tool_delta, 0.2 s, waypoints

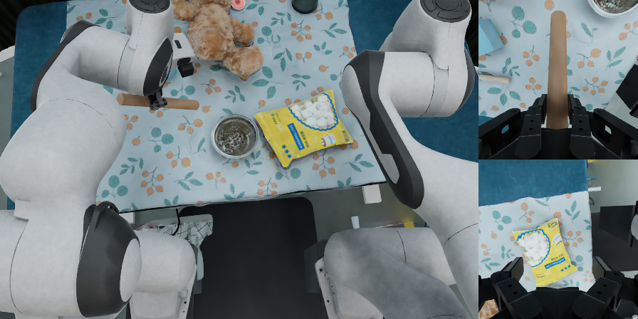R 276 813 383, -2 100 2, -1 2 -100, 85. L -223 904 434, -19 98 -10, 42 -1 -91, 26. Camera 1126, -1 96 29, 100 1 0

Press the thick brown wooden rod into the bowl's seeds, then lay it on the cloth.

L480485517501513504474
